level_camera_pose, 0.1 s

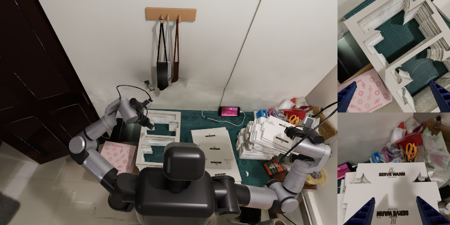R 696 939 506, 37 61 70, 89 0 -46, 58. L -122 1024 602, 25 91 34, 81 0 -59, 103. Camera 1368, 1 84 55, 100 -2 0
R674735377537561570589500454058 L469756400525591534581500441103

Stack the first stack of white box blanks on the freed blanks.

R679743387536564568588500453079
